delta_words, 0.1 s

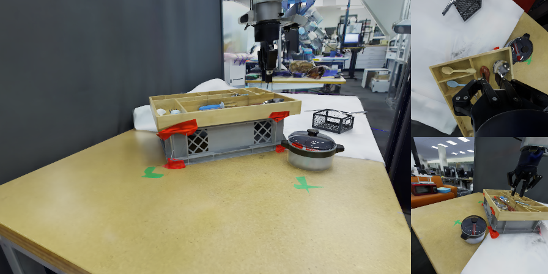R 198 99 800, 5 100 -3, 4 -3 -100, 34. Camera 315, -1 35 94, 100 4 0

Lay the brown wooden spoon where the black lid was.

R left 38 down 3 near 6 tipaway 1 ccw 7 tipleft 1 close 4
